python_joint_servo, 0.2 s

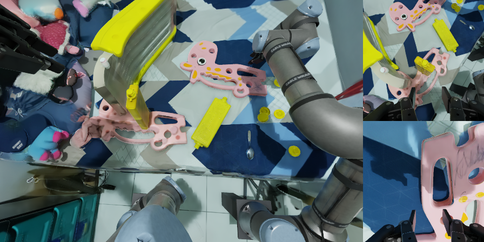R joints -87 -135 -61 -68 107 110, 803 -264 105, 8 29 -95, -96 29 1, 48. L joints -45 -86 -57 -131 73 101, 408 354 561, 15 -26 -95, -83 -55 1, 48. Camera 208 76 810, 30 4 -95, 5 -100 -3
right.servo_j([-1.519, -2.362, -1.073, -1.179, 1.865, 1.928])
right.gripper.move(0.048)
left.servo_j([-0.792, -1.501, -0.994, -2.292, 1.274, 1.767])
left.gripper.move(0.048)

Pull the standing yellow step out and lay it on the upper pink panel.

left.servo_j([-0.790, -1.495, -0.993, -2.295, 1.275, 1.766])
